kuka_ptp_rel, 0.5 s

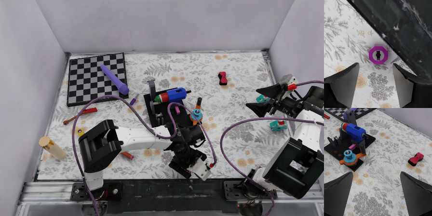R joints -36 75 52 -33 -84 -55, 300 -319 233, 63 77 -9, 77 -63 -1, 80. L joints -69 106 70 -40 26 60, 87 -58 52, -33 -37 -87, -73 68 -1, 59. Camera -181 24 963, 51 2 -86, 0 -100 -2

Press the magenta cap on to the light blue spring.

R: PTP_REL {A1 -0.02, A2 0.03, A3 0.33, A4 -0.03, A5 0.17, A6 -0.07}
R: GRIP(80.4)
L: PTP_REL {A1 -1.23, A2 1.99, A3 -0.90, A4 3.46, A5 -0.34, A6 -1.32}
L: GRIP(58.1)
